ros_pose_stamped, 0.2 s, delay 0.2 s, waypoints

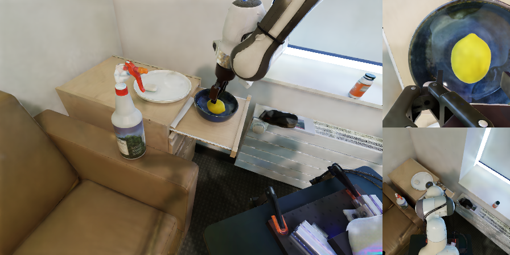R 600 80 61, 22 -6 -97, -61 77 -18, 76. Camera 62 417 484, 66 -28 -70, -33 -94 7
pose: {position: {x: 0.6000, y: 0.0799, z: 0.0606}, orientation: {x: -0.335, y: 0.935, z: -0.064, w: 0.094}}
gripper: {position: 0.0759}

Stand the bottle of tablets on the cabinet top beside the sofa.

pose: {position: {x: 0.5923, y: 0.0795, z: 0.0656}, orientation: {x: -0.336, y: 0.936, z: -0.057, w: 0.083}}
gripper: {position: 0.0761}
